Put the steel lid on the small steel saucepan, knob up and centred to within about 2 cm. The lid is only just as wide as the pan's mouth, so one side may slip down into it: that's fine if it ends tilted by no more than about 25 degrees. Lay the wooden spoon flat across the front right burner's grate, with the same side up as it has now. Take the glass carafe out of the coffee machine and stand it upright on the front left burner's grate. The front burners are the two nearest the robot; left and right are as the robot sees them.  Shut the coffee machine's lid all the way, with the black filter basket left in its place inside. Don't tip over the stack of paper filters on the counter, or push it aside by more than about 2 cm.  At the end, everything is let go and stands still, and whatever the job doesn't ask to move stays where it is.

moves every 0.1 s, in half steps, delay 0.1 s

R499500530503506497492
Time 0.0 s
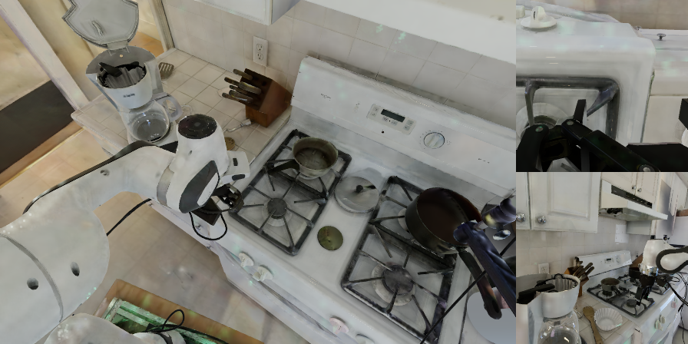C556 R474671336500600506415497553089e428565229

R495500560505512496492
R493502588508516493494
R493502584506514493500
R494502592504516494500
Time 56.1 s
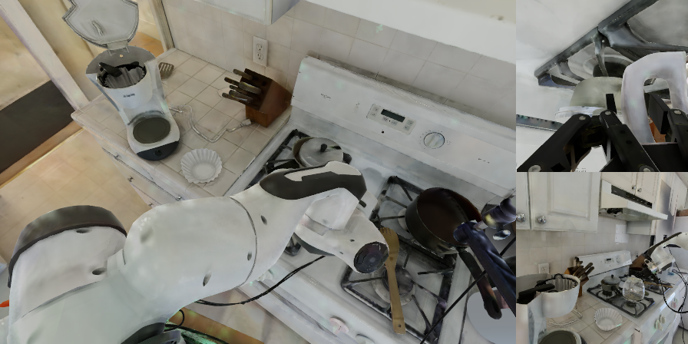C556 R551674349500566575401511490038e459570258

R495518498
R496510495
R500504496
hold
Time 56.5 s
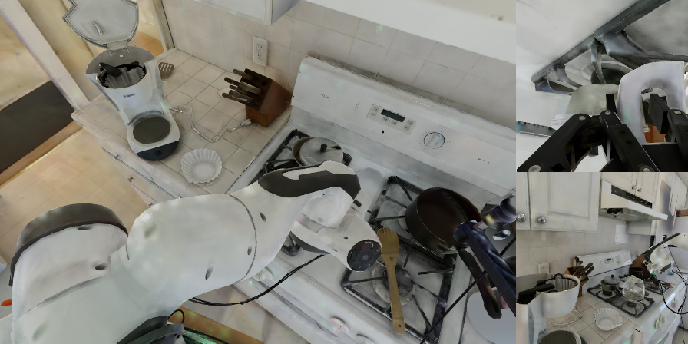C556 R550676349500567574401512490038e459571259

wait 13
R499490487
R500484477
R498472456
R492464439
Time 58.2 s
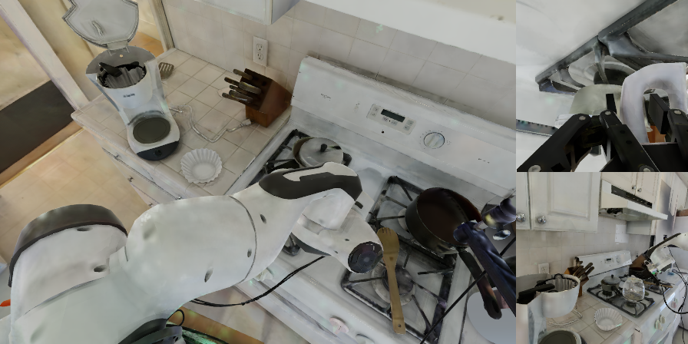C556 R552675347502567575401513491038e458570257

R488444423495498504500
R486424411488502507500
R489396438480508510511
R494374468474512510511
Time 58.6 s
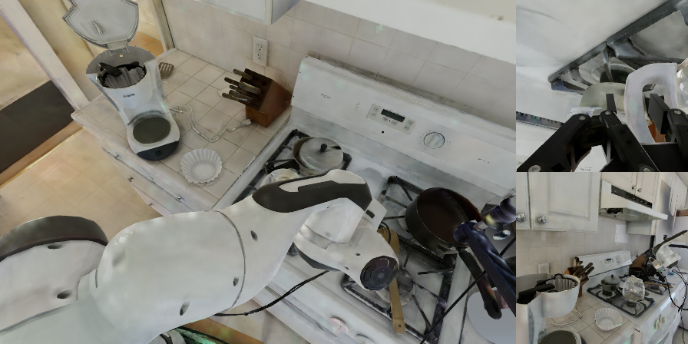C556 R555666336503570571401513492041e453568252

R495374521468516512508
R501384564466518511500
R502426595466518513500
R503468608468518512500
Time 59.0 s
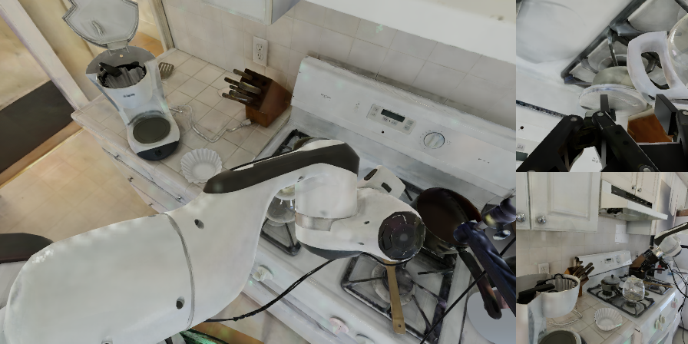C556 R554645341507581558400509500049e448566250

R508500606471518513500
R514522604473518513500
R518532602475518512500
R518534602475518512500
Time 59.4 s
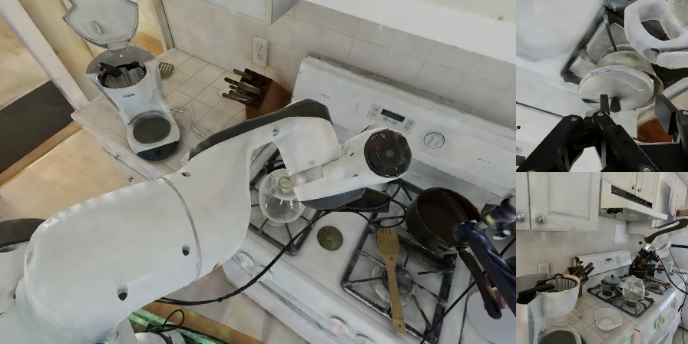C556 R553646355508588547400505507049e452568257

R516536605475518512500
R516534605474518510500
R517532601476516509500
R517526579481514507500
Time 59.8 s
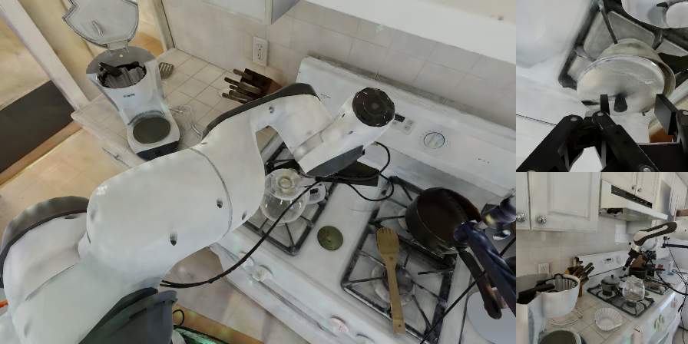C556 R554650369508592538401503514049e459572265

R515526567483512506500
R512526555483512506500
R510524550485510506500
R507522547485510506500
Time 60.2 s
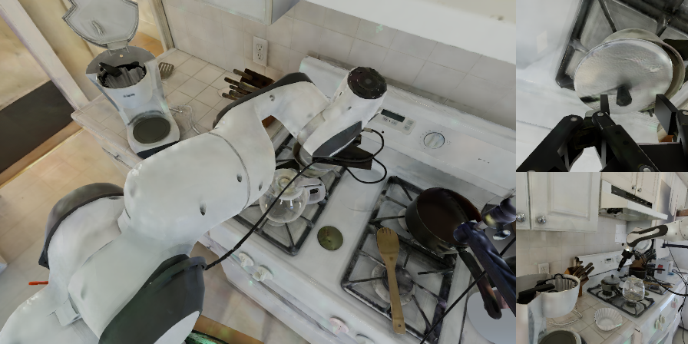C556 R555652375507594533402501518049e463576271

R507520542487508505500
R507518536489508504500
R508518531489508504500
R506518528489508504500
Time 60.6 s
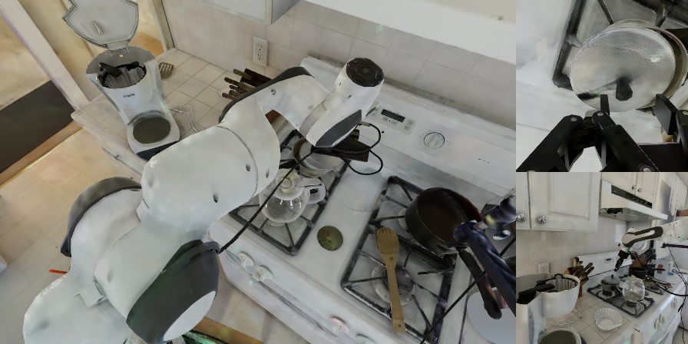C556 R555654380506595530402500521049e466579275

R504518526488506502500
R504516526488506502500
R503514520490506502500
R503512514492504501500
